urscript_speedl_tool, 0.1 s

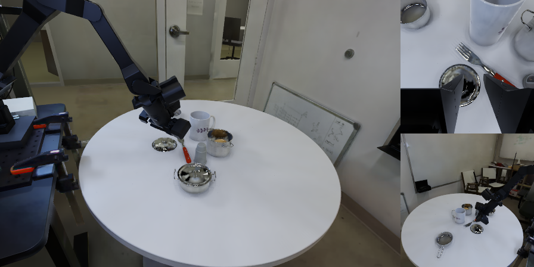R -77 401 667, 30 84 46, 83 1 -56, 31. Camera 465, 4 51 86, 100 -7 0

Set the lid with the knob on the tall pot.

speedl(in_tool([-0.055, -0.078, -0.003, 0.09, 0.02, -0.11]), a=5)
rq_move(165)
